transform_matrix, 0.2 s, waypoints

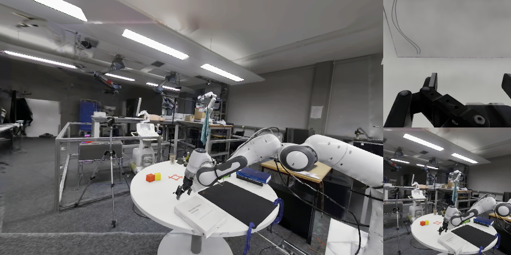R 800 304 45, 32 2 -95, -6 100 0, 88. Camera 149 872 548, 74 -67 -7, -67 -74 8
matrix: -0.947 -0.062 0.316 0.800 -0.059 0.998 0.021 0.304 -0.317 0.001 -0.948 0.045; gripper: 0.088

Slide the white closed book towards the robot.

matrix: -0.955 -0.055 0.291 0.792 -0.052 0.998 0.019 0.302 -0.292 0.003 -0.957 0.024
